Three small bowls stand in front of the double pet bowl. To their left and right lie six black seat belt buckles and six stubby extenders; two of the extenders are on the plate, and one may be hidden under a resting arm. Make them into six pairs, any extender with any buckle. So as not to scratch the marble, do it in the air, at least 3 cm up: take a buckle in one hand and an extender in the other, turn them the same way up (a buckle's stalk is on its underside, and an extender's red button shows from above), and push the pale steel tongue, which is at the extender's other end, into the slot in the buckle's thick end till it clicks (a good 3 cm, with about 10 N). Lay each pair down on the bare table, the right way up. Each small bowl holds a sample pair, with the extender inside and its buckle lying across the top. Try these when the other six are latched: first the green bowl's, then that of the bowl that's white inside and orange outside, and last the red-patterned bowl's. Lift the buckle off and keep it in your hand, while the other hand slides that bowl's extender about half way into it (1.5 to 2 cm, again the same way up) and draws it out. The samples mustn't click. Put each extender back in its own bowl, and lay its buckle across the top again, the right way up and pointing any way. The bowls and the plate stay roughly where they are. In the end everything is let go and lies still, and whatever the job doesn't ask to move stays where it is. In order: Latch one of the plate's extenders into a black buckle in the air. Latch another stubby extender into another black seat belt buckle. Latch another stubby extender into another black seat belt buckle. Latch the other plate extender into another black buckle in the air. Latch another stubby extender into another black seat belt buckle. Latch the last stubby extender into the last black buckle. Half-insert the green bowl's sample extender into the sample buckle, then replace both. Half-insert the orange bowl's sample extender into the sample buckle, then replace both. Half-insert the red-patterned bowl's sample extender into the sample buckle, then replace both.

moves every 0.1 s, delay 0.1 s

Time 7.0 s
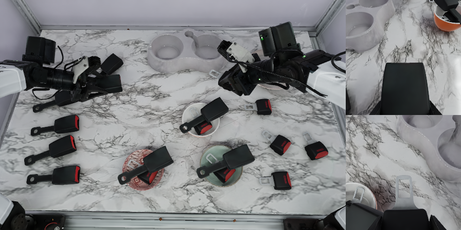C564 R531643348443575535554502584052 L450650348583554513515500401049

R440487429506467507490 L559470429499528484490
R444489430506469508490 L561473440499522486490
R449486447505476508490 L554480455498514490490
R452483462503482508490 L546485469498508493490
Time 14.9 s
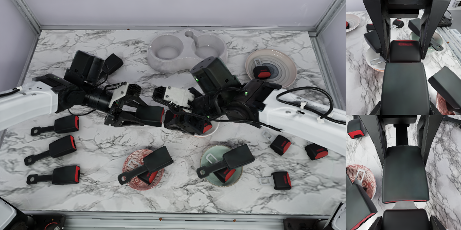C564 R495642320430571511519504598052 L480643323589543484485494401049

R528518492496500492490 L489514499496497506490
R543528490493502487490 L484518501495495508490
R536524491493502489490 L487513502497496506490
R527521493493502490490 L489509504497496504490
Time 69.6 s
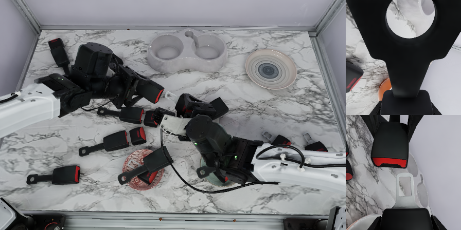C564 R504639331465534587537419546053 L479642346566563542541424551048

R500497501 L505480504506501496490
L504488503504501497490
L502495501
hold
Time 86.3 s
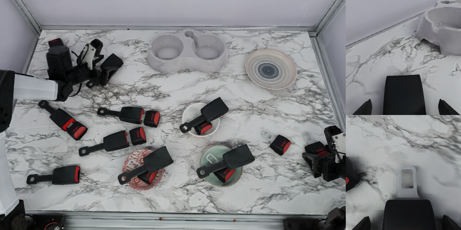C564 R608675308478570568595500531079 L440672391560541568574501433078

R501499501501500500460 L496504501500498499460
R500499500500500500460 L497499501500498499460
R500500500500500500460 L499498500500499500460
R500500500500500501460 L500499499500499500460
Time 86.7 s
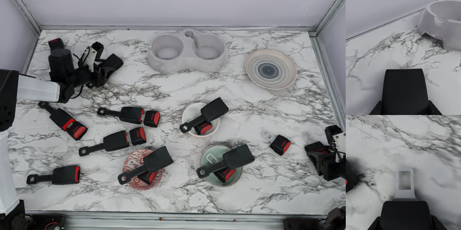C564 R608675308478570568595500531053 L439674391560541569575501434049

R500500500500500501460 L499499499500499500460
R500500500500500500460 L499499499500499500460
R499489501 L499481502502500500490
R499479501500499501490 L500463504505500499490
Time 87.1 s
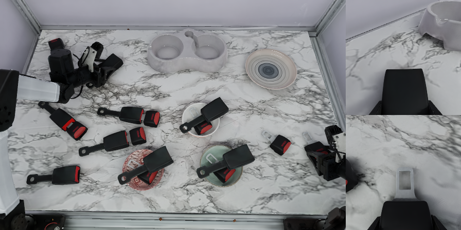C564 R608675308478570568595500531053 L439674391560541569575501434049

R496470499499498502490 L505458500503503500490
R493463499499496503490 L511452495502506500490
R482462500496490507490 L524448485500512499490
R471465498493484511490 L534448476499518497490
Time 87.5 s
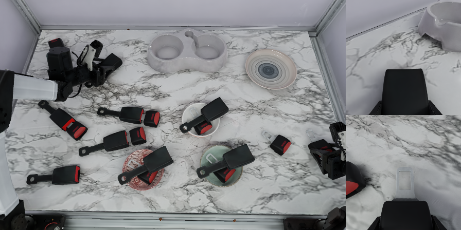C564 R607667308477570568595501531053 L439670390559544567576498435049

R450460496488473516490 L552454456493526495490
R435453494485465519490 L566460439488533494490
R423446491482459522490 L571460424484537492490
R419443487481458523490 L570458415482538491490
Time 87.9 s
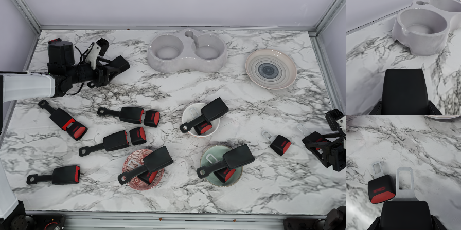C564 R593655310450572548581519556053 L453664376573550548561487422049

R419445482480458523490 L562454410481537489490
R419447478478459522490 L556450407481536488490
R417453476477461521490 L549445405480534486490
R417456477477463520490 L545442403479533485490
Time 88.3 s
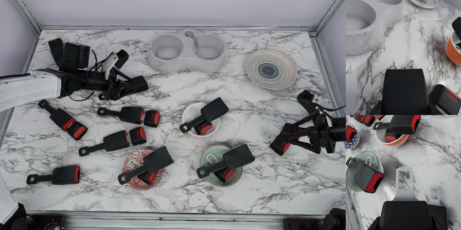C564 R569642309426566507546543578053 L469657353585551514535466413049

R414465485480471517490 L540439402476531485490
R413471493482478514490 L537437402474529485490
R415477497486486510490 L534441406473526486490
R417480501489491508490 L532444411473524488490
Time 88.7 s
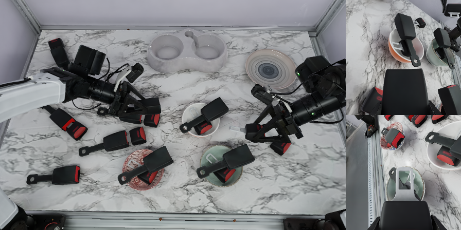C564 R545638307422558475518559579053 L480648331588546486514448415049

R433483501492496506490 L530451429480519489490
R447485500495497506490 L529458445486515490490
R469491497496499503490 L522468465491510492490
R483495495496499502490 L516477479495507494490
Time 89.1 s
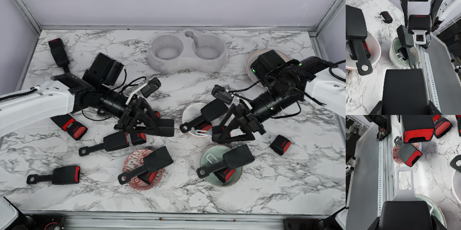C564 R526637305424554464510564576053 L490641313586539467499436423049

R491494496497499502490 L508480486497505494490
R494494497 L504480490498505494490
R495494497 L503480491498505494490
R495493497 L503481490498505494490
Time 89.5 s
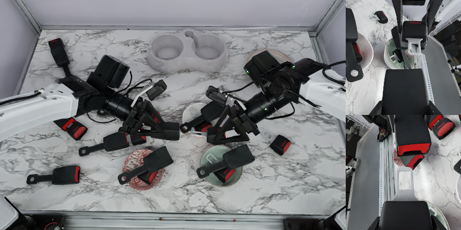C564 R524638305424554464511565575053 L492640311586538465498435424049

R496493497 L503481490498505494490
R496493497 L503481490498505494490
R496493498 L502481491499505494490
R497494498 L502482492499504495490
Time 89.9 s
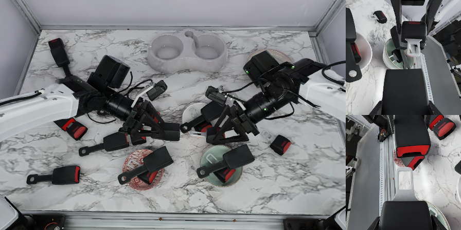C564 R523637304424554463510566575053 L493639310586537464497434425049

R498494499 L501484495499503495490
R499495499 L500486497500502497490
R500497500 L500491498
L500496499
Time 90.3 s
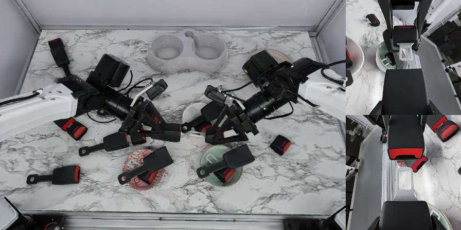C564 R523636304423552462509567574053 L493635308586533461492434426049

L499502500
L499504500
L499504500
L500504501
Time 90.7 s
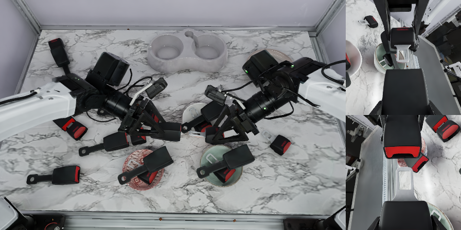C564 R523636304423552462509567574053 L493634308586533461492433426049

L500504501
L500503501
L500503501
L500503501
L500503501
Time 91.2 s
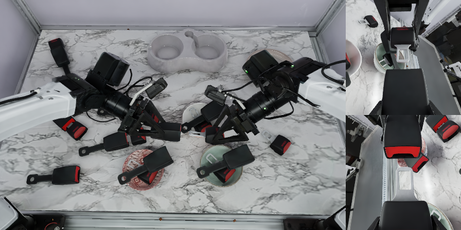C564 R523636304423552462508567574053 L493634308586533461492433426049

L500503501
L500503501
L500503501
L500503501
R496499500 L500501500500500500490
R492499500 L500499499499501499490
R490499500
R487498499 L500499498
R490499499
R493500499 L500499499
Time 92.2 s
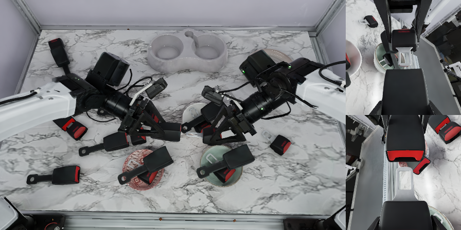C564 R521636303424552461508567574053 L493634308586533461492433426049

R495500501
R497500501
R498500500
R498500500
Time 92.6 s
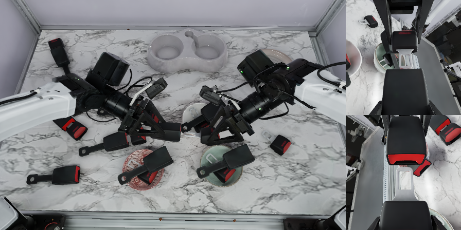C564 R520635304423551462508567574053 L493634308586533461492433426049

R498500500
hold
hold
hold
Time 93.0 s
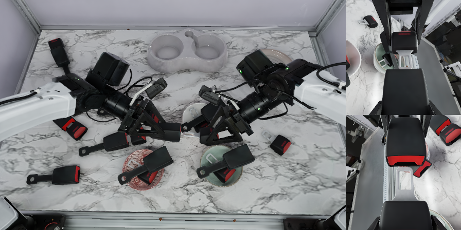C564 R519635303423551462508567574053 L493634308586532460491433426049

hold
hold
hold
hold
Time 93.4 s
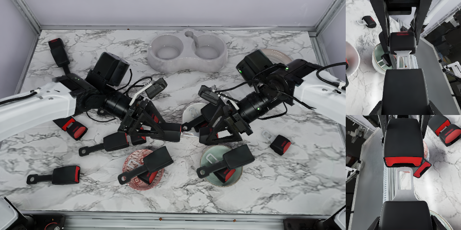C564 R519635304423551462508567574053 L493634308586532460490433426049

R500500498498500499490 L500501500
R498499496497500499490 L501502500499500501490
R497499494497500499490 L502502497
R496499493497499499490 L504501495498501502490
